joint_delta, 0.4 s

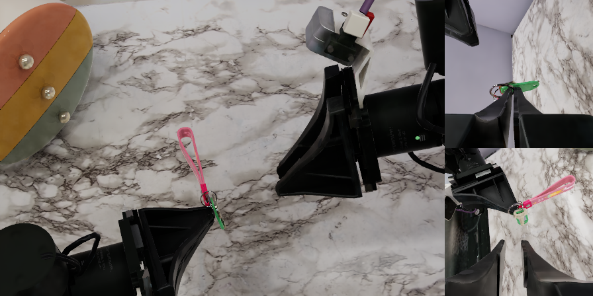R joints 15 93 87 -44 -66 -18, 309 -72 276, 3 95 -31, 87 -18 -47, 21. L joints -33 76 38 26 46 74, 281 15 215, 19 -97 -14, -44 5 -90, 5. Camera 142 0 754, 38 -2 -92, -10 -99 -2

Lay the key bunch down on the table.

R460418394707510646503 L513499528479532390495
